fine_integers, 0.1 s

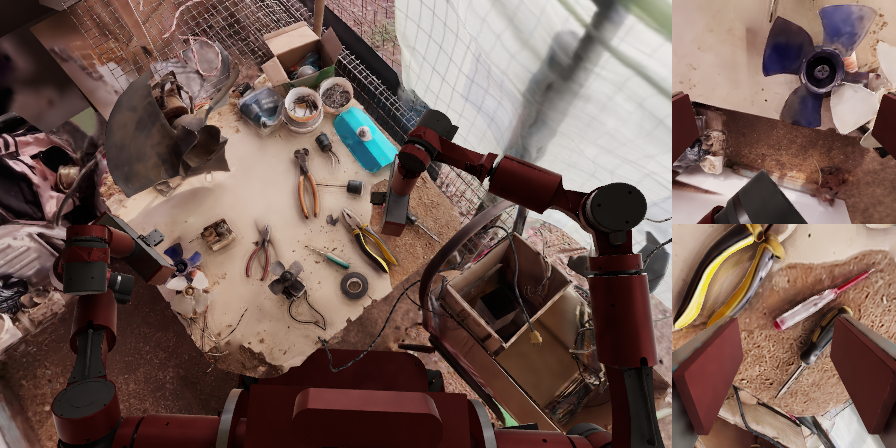R 507 -83 116, 9 2 -100, 99 -14 9, 47. L 364 438 145, 21 1 -98, -62 -77 -14, 92. Camera 43 43 1106, 40 0 -92, 4 -100 2
50747,-8350,11560,23342,20349,1273,4684,36353,43754,14451,-28705,10271,-3064,9174

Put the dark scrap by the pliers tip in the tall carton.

51888,-1919,9270,24526,20050,1594,4673,36259,43655,14262,-28719,10236,-3069,9174
